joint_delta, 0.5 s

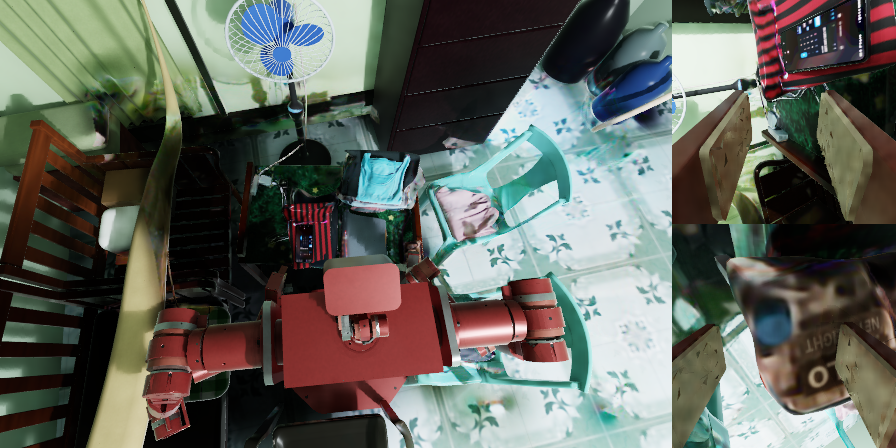R joints 97 -83 -118 -76 -15 66 -45, 290 -302 30, 37 -25 -89, 90 -16 42, 51. L joints 102 64 -22 -97 71 49 -1, 267 222 212, 84 -25 -49, -45 18 -87, 28. Camera -35 42 1453, 36 -2 -93, -9 -100 -1

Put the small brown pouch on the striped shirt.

R506497498521498489502460
